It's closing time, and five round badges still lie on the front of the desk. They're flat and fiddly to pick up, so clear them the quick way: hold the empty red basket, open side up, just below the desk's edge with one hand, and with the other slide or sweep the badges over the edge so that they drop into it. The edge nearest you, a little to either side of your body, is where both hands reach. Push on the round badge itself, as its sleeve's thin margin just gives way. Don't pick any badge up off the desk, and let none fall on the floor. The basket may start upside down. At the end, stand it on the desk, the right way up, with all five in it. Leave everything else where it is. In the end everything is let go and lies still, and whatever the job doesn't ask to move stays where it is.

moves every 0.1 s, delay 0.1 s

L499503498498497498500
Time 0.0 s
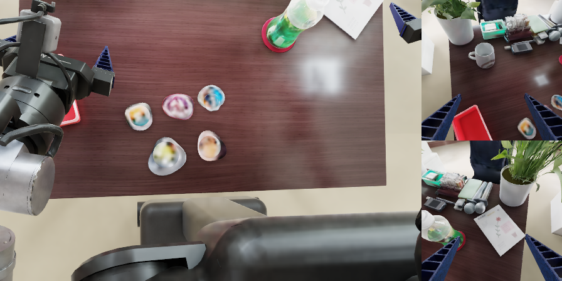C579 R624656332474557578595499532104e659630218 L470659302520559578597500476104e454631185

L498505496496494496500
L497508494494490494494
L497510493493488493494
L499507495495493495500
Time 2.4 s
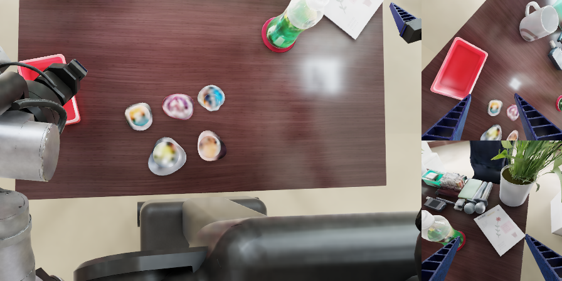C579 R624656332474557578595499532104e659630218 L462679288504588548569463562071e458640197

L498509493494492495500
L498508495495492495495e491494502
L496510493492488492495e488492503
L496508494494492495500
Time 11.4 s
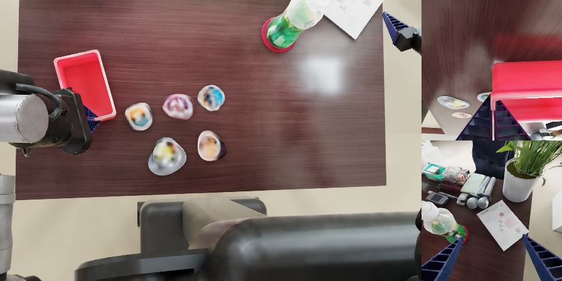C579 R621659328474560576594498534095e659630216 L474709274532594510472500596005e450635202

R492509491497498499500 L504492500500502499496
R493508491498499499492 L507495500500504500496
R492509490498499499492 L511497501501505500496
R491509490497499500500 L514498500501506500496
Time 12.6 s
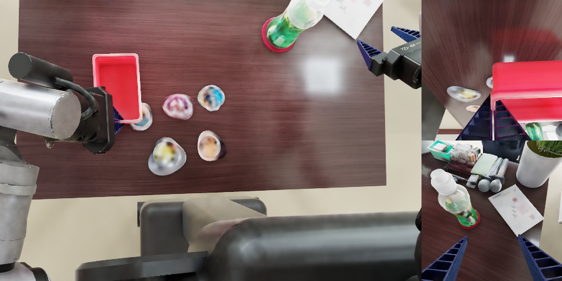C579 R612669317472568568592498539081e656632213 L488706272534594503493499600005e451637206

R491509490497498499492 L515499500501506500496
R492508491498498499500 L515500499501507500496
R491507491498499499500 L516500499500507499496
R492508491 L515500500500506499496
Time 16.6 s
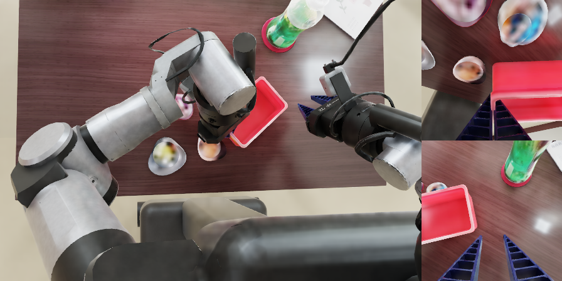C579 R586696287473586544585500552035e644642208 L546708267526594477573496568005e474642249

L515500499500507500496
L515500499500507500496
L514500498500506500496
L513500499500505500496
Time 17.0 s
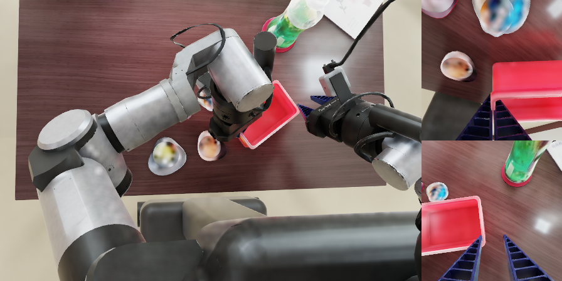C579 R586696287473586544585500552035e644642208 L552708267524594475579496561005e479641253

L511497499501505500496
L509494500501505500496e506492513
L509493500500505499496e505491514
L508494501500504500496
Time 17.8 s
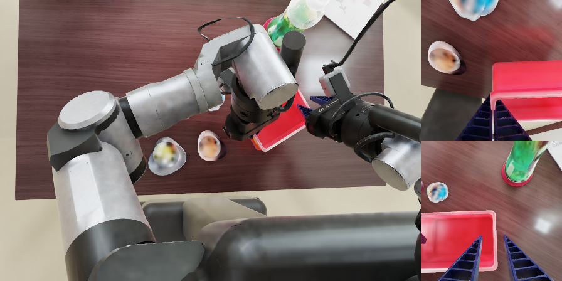C579 R586696286473586544585500552035e644642208 L558704266521594473585496552005e485638259

L500492502e494491509
L500493501
L501494500
L500495500
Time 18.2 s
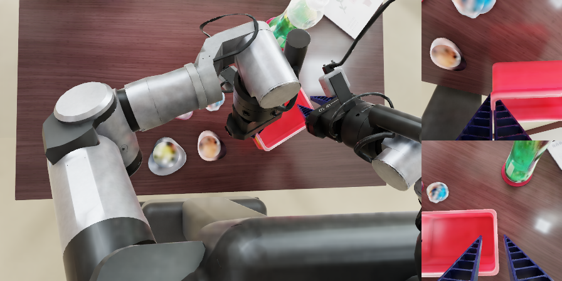C579 R586696286473586544585500552035e644642208 L559702266521594473585496552005e484636261

L500494501
L500493501
L501495501e496493507
L501495501e496492507
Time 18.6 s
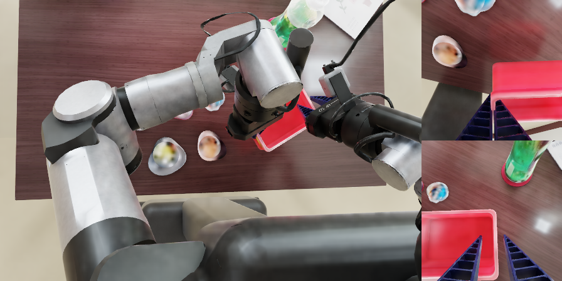C579 R586696286473586544585500552035e644642208 L559700266521594473585496552005e484635262

L500495502
L500495501
L499495500
L500494501
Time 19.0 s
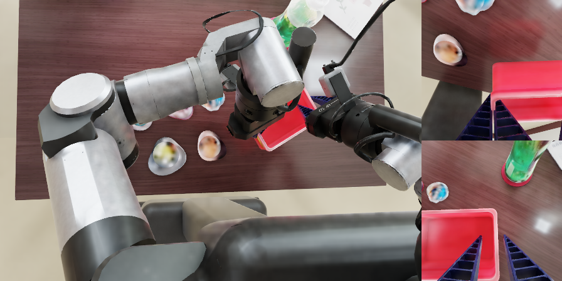C579 R586696286473586544585500552035e644642208 L559698266521594473585496552005e483633263

L501493501
L501495501e497494505
L500498501e497495504
hold
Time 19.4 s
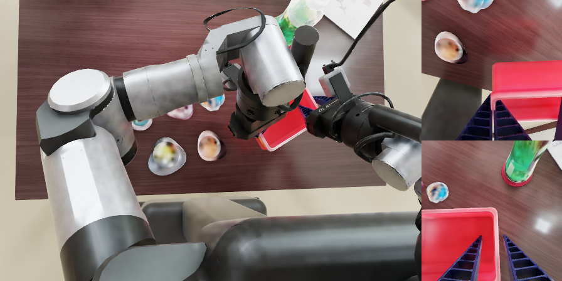C579 R586696286473586544585500552035e644642208 L559696266521594473585496553005e482632265

hold
hold
R500500500500500500465
R500500500500500500465
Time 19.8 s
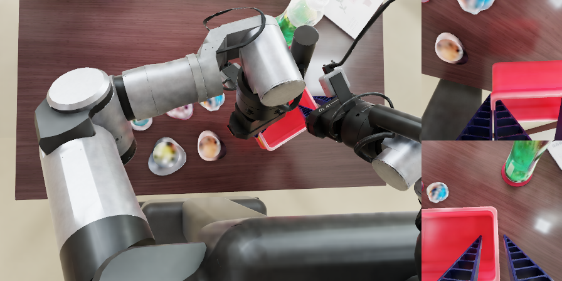C579 R586696286473586544585500552028e644642208 L559697266521594473585496553005e482632265

R500500500500500500481
R498500499 L502499501
R498500499 L502499501
R498500499 L502499501
R498500499 L502498501501500499523
R498500499 L502498501501500499523
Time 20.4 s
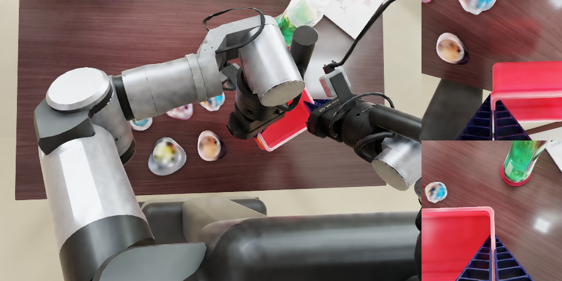C579 R587696287474586544585500552005e644642208 L558697266521594473585497552005e482632265

L501493501500500500516
L499488501
L500490500
L499490500
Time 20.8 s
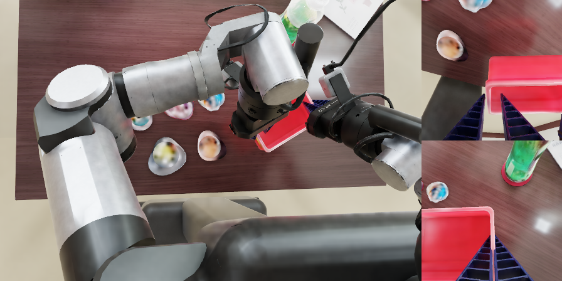C579 R586696286473586544585500552005e644642208 L559693267521594473585496552027e482630266

L498488500e495489508
L498486502e494487509
L497488501
R504501496500501500497 L495490502
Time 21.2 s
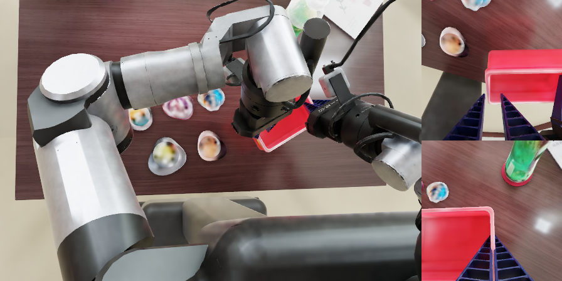C579 R586696286473586544585500552005e644642208 L559688267521594473585496552027e481627268

R507502491500502500497 L492491505
R508502492 L493494504
R508502492500503499497 L495497503e493491504
R510502490500504499497 L495499503e492491504
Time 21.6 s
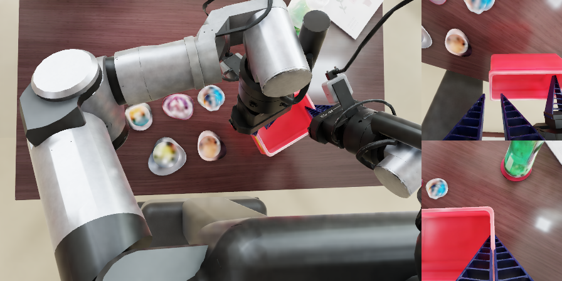C579 R588697283474586544586500550005e645640204 L557685268522594473585496553027e479625269

R509503488500503500497 L493501503
R510502489500503500497 L494501502
R510502489500504500497 L494501502
R510502490500503500497 L496503501499498499500
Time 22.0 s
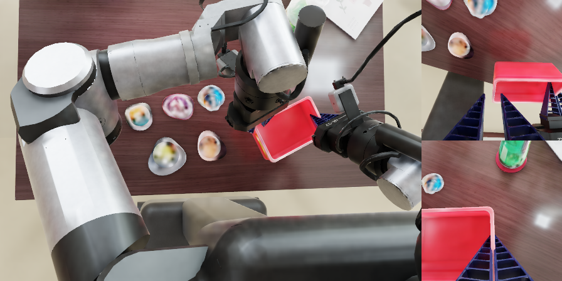C579 R592698279476586546589501546005e646638197 L555685269521594473585496552027e477623270

R510503489500503499497 L498506499499496499500
R510503489500504499497 L498507498499496499500
R509503488500504500497 L498507499499497499500
R509502489500503500497 L498507499499497500500e496500498
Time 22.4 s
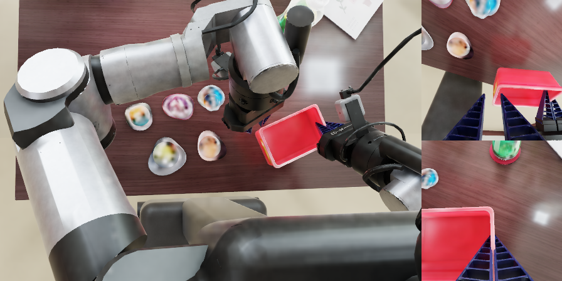C579 R596699275478586547591500541005e646634191 L554687269524593473583495556027e475624269

R510502489500503500497 L500509498499495500500
R510502489500503500497 L501512496498494499500
R511503488500503499497 L501514494497494499500
R511503489500503499497 L501514494497494499500
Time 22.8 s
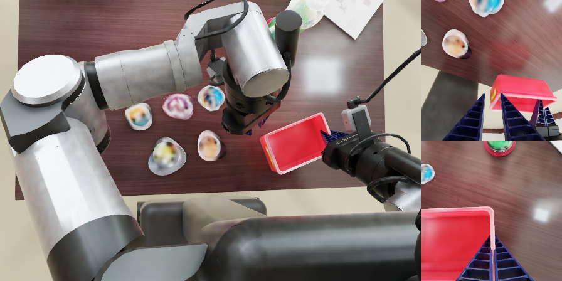C579 R599700270480585548593501538005e646630184 L555691269528592473578495562027e474626267

R509503489499503500497 L501513495498495499500
R510502490500504499497 L501514495498494500500
R510502489500504499497 L502514494498494499500
R509503488500503500497 L503514493497494499500
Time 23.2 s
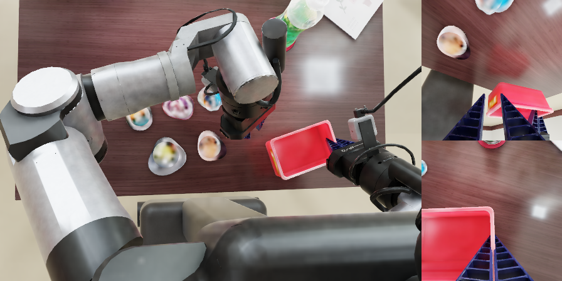C579 R603701266483586549594500533005e646626179 L556696267532591473572495569027e473629263

R510503489500503500497 L502514493497493499500
R511503488499503499497 L502513494498494499500
R511503489500503499497 L501513494498495499500
R510503489500504500497 L502514495498494499500
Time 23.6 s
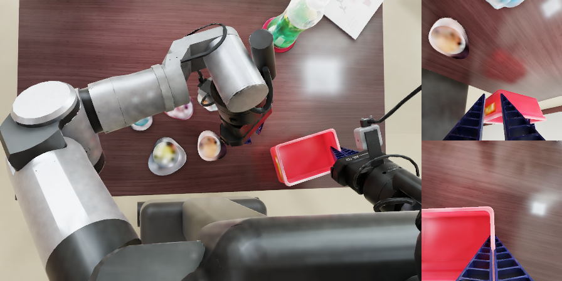C579 R606702261485585550596500529005e645621174 L558701265536589473566496575027e472633259

R511504487499504499497 L502515493497493499500
R511503488500503499497 L502514493497494499500
R510503489500503500497 L502513494498494499500
R510503489499503499497 L502512494498495499500
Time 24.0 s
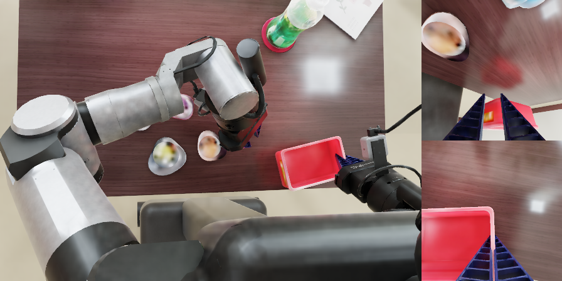C579 R610703257487585550597501524005e644616169 L559706264541588474558497581027e471636256

R509503490499503499497 L502511494498496499500
R508502491 L501510495498496500500e501509488
R508502492500502500497 L501509495498496500500e501509489
R507502492500502500497 L501508496498496499500
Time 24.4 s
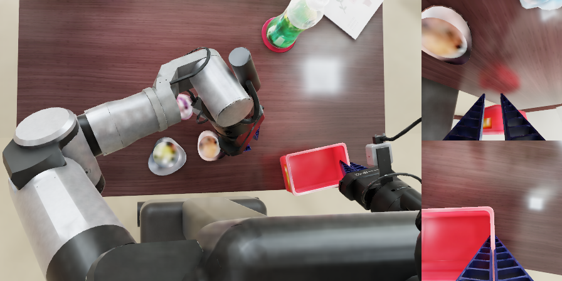C579 R613703253489586551598500521005e643612166 L560710262543587475553498585027e471638252

R506503492500502499497 L501507497499497499500
R506503493500502499497 L501506497499497500500
R505502494 L502506497499497500500
R504501497 L501504498
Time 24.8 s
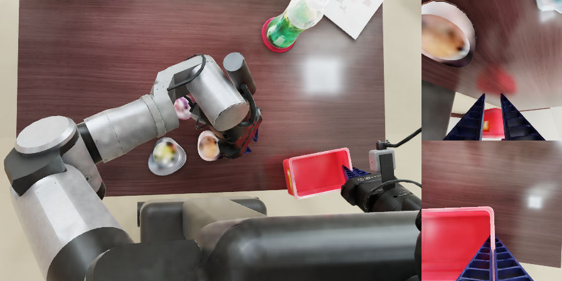C579 R615704251490585551598500518005e642609164 L561713262545586476549499587027e471640249

R504501497499501500497 L500504498
R504501496 L500505497500499499500
R504501496500501499497 L500506497499499499500
R504502495 L499506497499499500500
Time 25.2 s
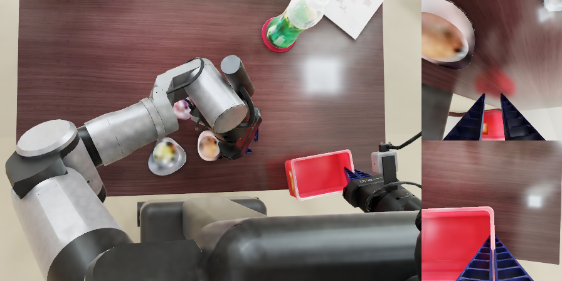C579 R616704250491586551598500517005e642608163 L562714261547585476547499588027e471641248

R504502495500502500497 L500505497
R504502496 L501505496499498500500
R504501496 L500506497
R504501496 L500506497
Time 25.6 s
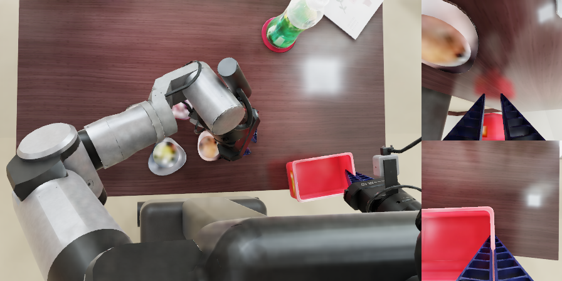C579 R617705248492585551599500516005e641607162 L562716261547585477545499589027e471642247

R503501497 L500506497
R502501499 L500506497
L499505498
L499503498
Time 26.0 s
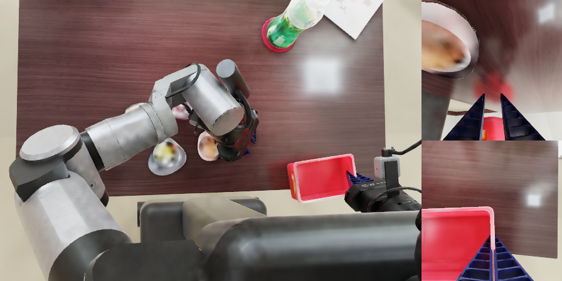C579 R617705247492585551599500515005e641606162 L562718261547585477545500589027e472642247

L500502498
L500501498
L500501498
hold
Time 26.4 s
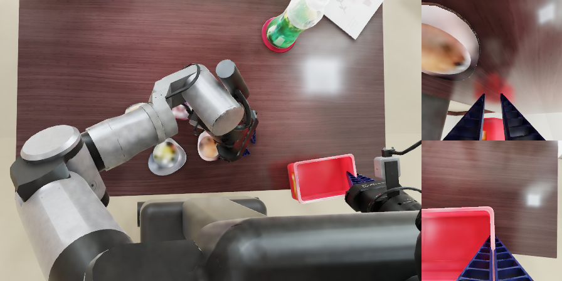C579 R618705247492586551599500515005e641606162 L562719261547585477545500589027e472642246

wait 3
L500501500
L500503500
L500503500
L499502500
L498502500
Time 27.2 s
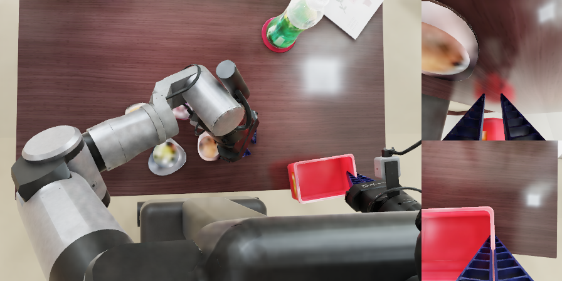C579 R618705247492586551599500515005e641605162 L562719260548585476545499589027e472642246

L498502500
L498502500
L498502500
L498502500
L498502500
R500501494500502500497 L497499500
R500501488 L497496500
R500502488 L497496500
R500502488499501500497 L497496502500499500500
R499501486499502500497 L495495503
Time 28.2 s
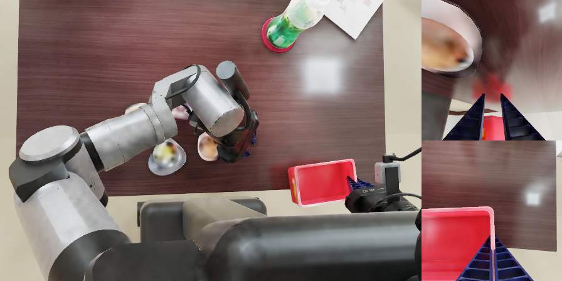C579 R618705244493585551599500514005e638603160 L562718260547585476545500589027e471642246

R499502484 L494494502500498500500
R499502484500502500497 L495493502
R500502486 L496495502
R499502485499502500497 L492497502500498500500
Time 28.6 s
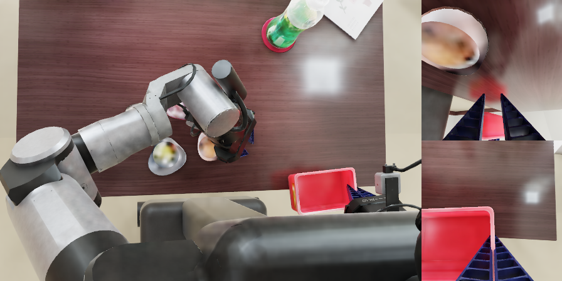C579 R618706239494586552599500511005e635600157 L560716260548585477544499590027e469641246

R500502485 L487498502500496500500
R499502484500502500497 L485499503500496500500
R500502483 L486499503500496500500
R499502485499502500497 L488499502500497500500
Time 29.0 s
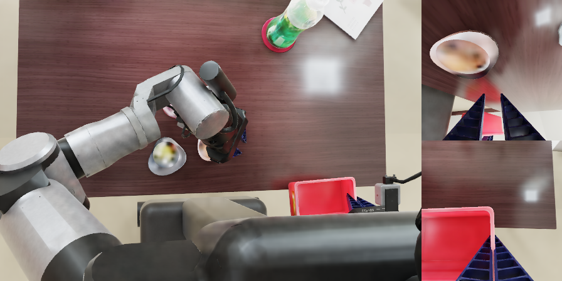C579 R619706233496585552600500509005e631596154 L555716261549585479540500592027e465640243

R500503487 L488499502499497500500
R499503488500502501497 L487499503500496500500
R499504486 L485500503500496500500
R499504486500502500497 L486500502500496500500
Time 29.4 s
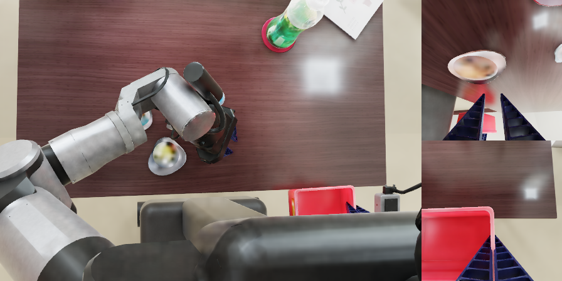C579 R619707228497586552600500506005e628593153 L550716261549585481536500593027e460639241

R499503488 L487499503500496500500
R499505491 L487499503500496500500
R499508494 L486499503500496500500e491498488
R498509495500501500497 L486500502500496500500e491498487
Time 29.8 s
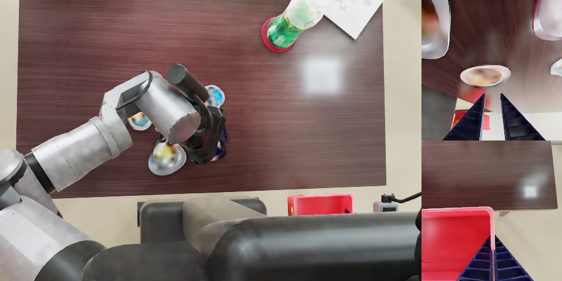C579 R619709224497586552600500505005e625592152 L544716262550585484531500595027e456637237

R498509496 L485500502500496500500
R498508496 L486499503500497500500
R498510499 L487499503500497500500
R497513501 L487500503501496499500
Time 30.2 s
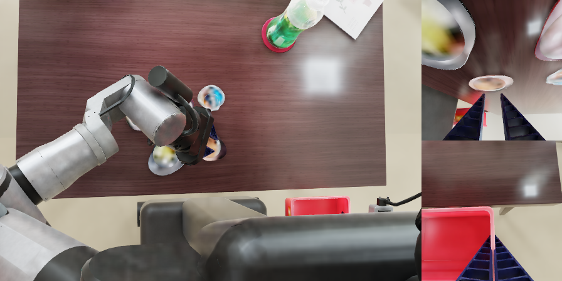C579 R619713223498586552600500504005e624595152 L538716262551585486526500596027e452636233

R497514503 L486500502500496500500
R497513502 L486500502500497500500
R497512502 L488499503500497500500
R497510501 L491501502
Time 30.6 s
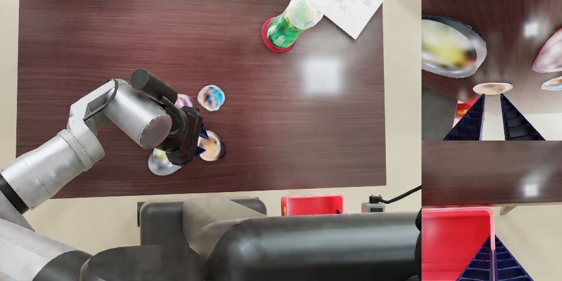C579 R618719223498586552600500504005e623600153 L533716262552585488522500598027e449634230

R498509502 L495501502
R498508501 L495502502500498500500
R498507502 L495502502
R497507501 L495501502
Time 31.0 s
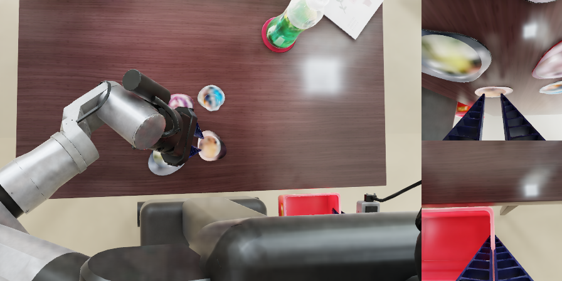C579 R618722224498586552600500504005e622604153 L531717262552585489520500598027e448633229

R497506501 L496501503
R498506501 L496501503
R498505502 L497501502
R498505501 L497501502501498500500
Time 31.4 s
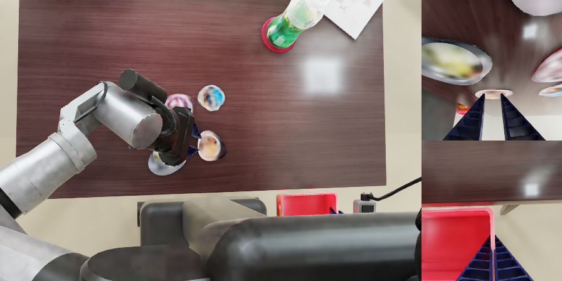C579 R618725224498586552600500504005e622606154 L530717262552585489520500598027e448632229

R498505501 L496501502
R498503501 L497500501
R497503501 L498500502
R498504501 L499501502
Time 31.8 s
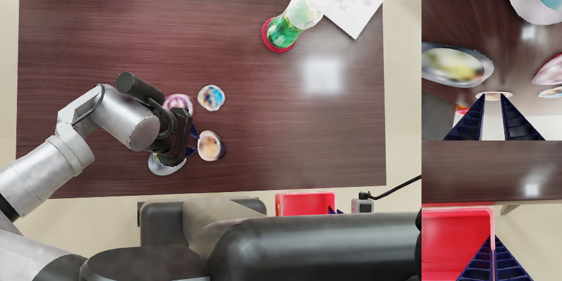C579 R617727224498586552600500504005e622608155 L529718262552585490519500598027e447632228

R498504501 L498502502
R498504501 L499502502
R498505501 L500502501
R497505501 L500502501
